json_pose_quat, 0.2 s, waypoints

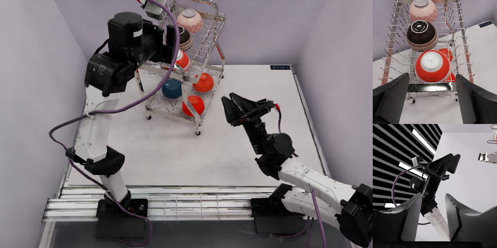R 239 -91 420, 76 41 51, 32 44 -84, 35. L 379 107 510, 89 -37 -26, -39 -92 -4, 70. Camera -177 25 969, 51 2 -86, 0 -100 -3
{"right": {"position": [0.239, -0.091, 0.420], "rotation": [0.794, -0.394, 0.303, -0.351], "gripper": 0.035}, "left": {"position": [0.379, 0.107, 0.510], "rotation": [0.108, 0.776, -0.171, 0.597], "gripper": 0.070}}

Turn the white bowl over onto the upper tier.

{"right": {"position": [0.240, -0.092, 0.419], "rotation": [0.794, -0.397, 0.301, -0.349], "gripper": 0.036}, "left": {"position": [0.355, 0.112, 0.507], "rotation": [0.102, 0.786, -0.170, 0.586], "gripper": 0.071}}
